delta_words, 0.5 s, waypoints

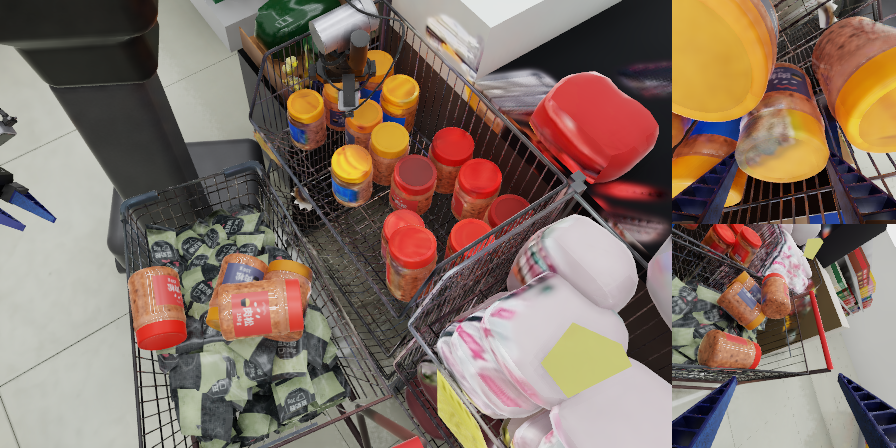R -476 785 427, 86 33 -38, 6 -82 -57, 103. L 7 1028 919, -3 96 27, -100 0 -8, 84. Camera 1142, 0 88 47, 100 1 0

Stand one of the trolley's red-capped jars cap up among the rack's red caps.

R up 1 tipaway 0 open 1 L right 1 up 23 near 4 tipaway 0 open 16
